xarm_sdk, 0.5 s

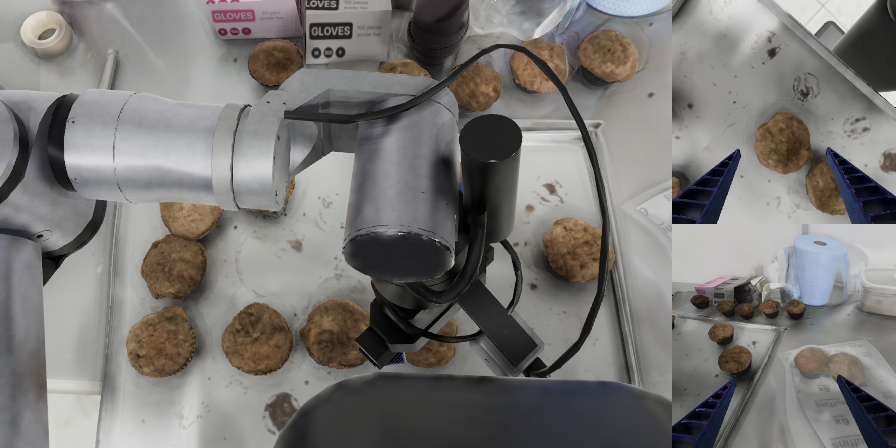R 237 -421 165, 89 35 -29, 36 -93 -4, 103. L 225 -72 94, -25 -24 -94, -70 72 0, 88. Camera 136 27 698, 32 1 -95, 3 -100 0
right.set_servo_cartesian([236.8, -421.3, 165.1, -172.2, -73.1, 13.5])
right.set_gripper_position(850)
left.set_servo_cartesian([225.2, -71.9, 94.4, -179.9, -20.1, -136.0])
left.set_gripper_position(724)

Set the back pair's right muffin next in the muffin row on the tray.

left.set_servo_cartesian([396.6, 96.5, 95.5, -179.3, -20.6, -108.4])
left.set_gripper_position(732)
